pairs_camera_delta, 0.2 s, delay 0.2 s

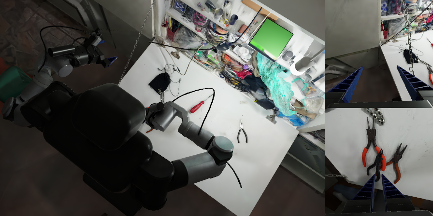R -90 67 1267, -34 7 94, 63 75 18, 22. L -256 -286 1169, 63 -37 68, 62 76 -17, 103. Camera 1276, 0 -22 -98

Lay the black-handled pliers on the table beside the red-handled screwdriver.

R: position x=-1 y=+1 z=+1 rotation rx=-0.3 ry=-0.3 rz=+0.1 grip=-22
